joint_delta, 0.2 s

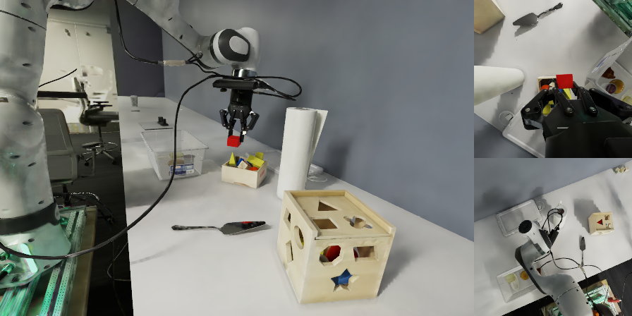R joints 21 12 -12 -104 -5 105 -29, 561 67 163, -17 -15 -97, -65 76 0, 39. Camera 210 -636 350, 43 85 -31, 90 -44 5

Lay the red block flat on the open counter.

R494469495427485544484461
